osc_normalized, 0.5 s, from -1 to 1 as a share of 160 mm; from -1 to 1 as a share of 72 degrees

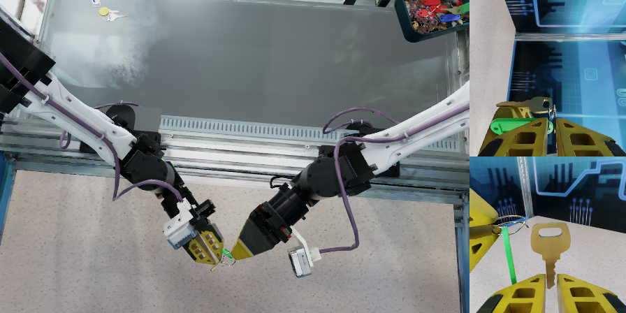R 236 -27 188, 77 64 -1, 64 -77 -5, 5. L 220 12 233, 72 -70 -3, 2 -2 100, 5. Camera 168 4 752, -20 -2 -98, -8 100 0

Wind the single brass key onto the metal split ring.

[-0.046, 0.029, 0.000, 0.000, 0.000, 0.011, 1.00, -0.028, -0.009, 0.002, 0.000, -0.001, 0.010, 1.00]
